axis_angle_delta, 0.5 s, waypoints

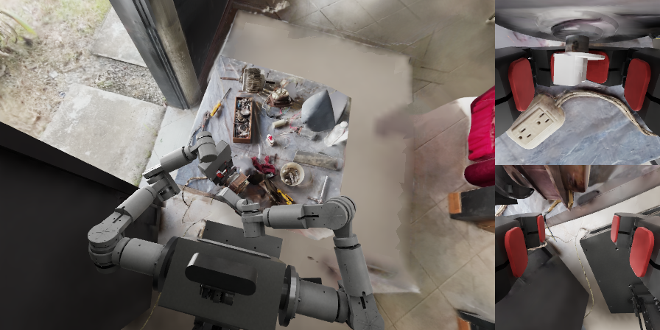R 282 99 84, 11 26 -96, -41 -87 -29, 106. L 435 177 21, -6 -9 -99, -88 47 1, 1. Camera 128 -36 1303, 30 7 -95, 23 -97 0

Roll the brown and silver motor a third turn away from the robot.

right position: 1.0 -0.8 -2.5; rotation: 0.19 -0.85 -0.49 1.4
left position: 0.0 0.0 0.0; gripper: 0.0
